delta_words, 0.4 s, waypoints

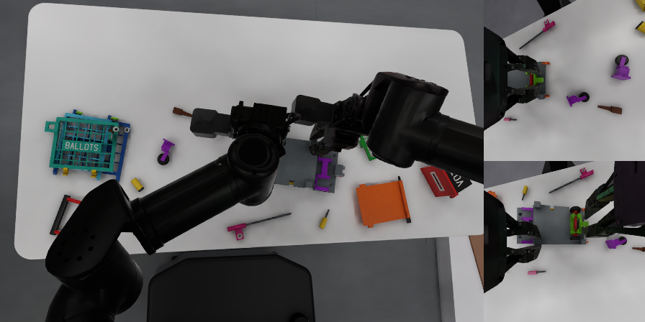R 319 789 180, -5 100 -1, 15 2 99, 16. L 179 795 148, 20 98 -5, 16 1 99, 28. Camera 843, 17 97 16, 98 -18 0

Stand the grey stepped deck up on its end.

R right 0 tipaway 0 close 16 L left 17 up 32 away 8 ccw 2 tipright 3 open 1
